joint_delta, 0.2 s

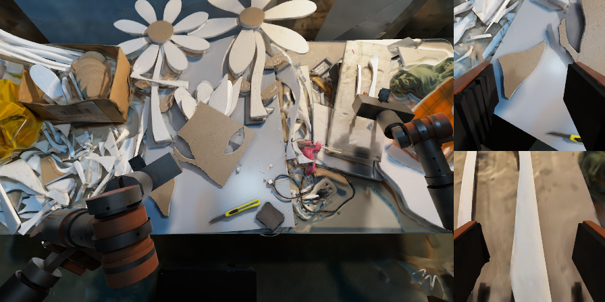R joints -20 39 35 -65 35 63 42, 908 -578 110, 74 -29 -61, -30 -95 9, 54. L joints -166 -108 135 -77 -35 138 -108, 592 100 256, 26 18 -95, 57 -82 0, 42. Torso joints 376. Base. Camera 500 -73 783, 29 -1 -96, 2 -100 1

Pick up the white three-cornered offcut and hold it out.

R525499505499512525479518 L500500500500500500500501 B500500500
